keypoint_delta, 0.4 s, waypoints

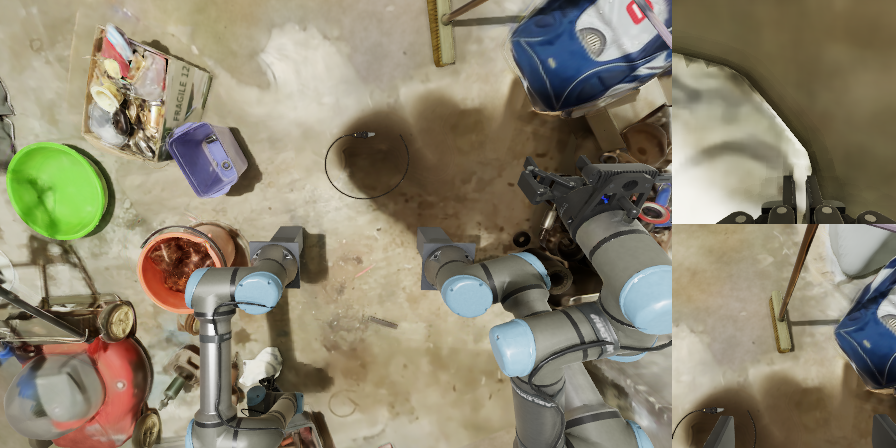R 352 670 -54, -2 87 50, 100 1 2, 87. L -370 1418 -1125, 0 100 0, 53 0 -85, 9. Camera 1442, -5 97 -26, 100 5 0

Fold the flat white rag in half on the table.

L505480489501499512510499498
